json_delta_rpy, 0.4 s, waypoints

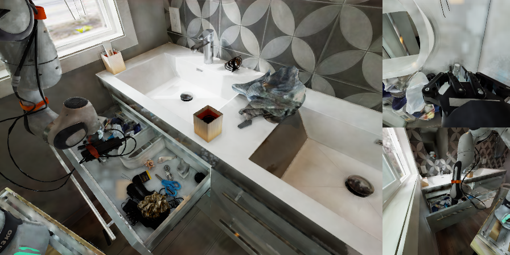R 367 144 -242, -1 16 -99, -91 40 8, 34. Camera 118 -495 448, 61 36 -71, 46 -89 -6

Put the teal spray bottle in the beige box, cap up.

{"arm": {"position": {"x": 0.4, "y": 0.4, "z": 1.1}, "rotation": {"roll": 0.0, "pitch": -0.1, "yaw": 0.0}, "grip": 0.34}}
